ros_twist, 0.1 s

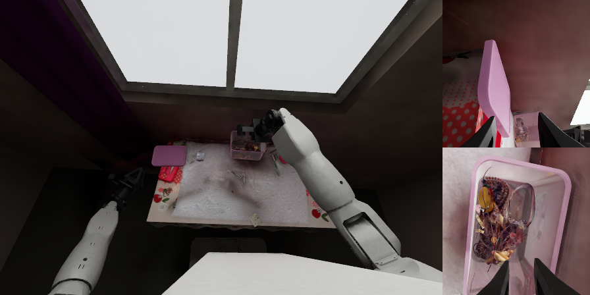R 588 -82 172, 22 26 -94, 96 9 25, 20. L 457 441 56, 90 -44 -3, -2 -11 99, 34. Base. Head 0 62. Camera 160 60 878, 46 0 -89, 1 -100 1

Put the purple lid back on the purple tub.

right_twist: {linear: {x: 0.000, y: 0.000, z: 0.000}, angular: {x: 0.00, y: 0.00, z: 0.00}}
right_gripper: {position: 0.021}
left_twist: {linear: {x: -0.023, y: 0.001, z: -0.130}, angular: {x: -0.10, y: 0.17, z: -0.15}}
left_gripper: {position: 0.036}
cmd_vel: {linear: {x: 0.000, y: 0.000}, angular: {z: 0.00}}
head: {pan: 0.00, tilt: 0.00}
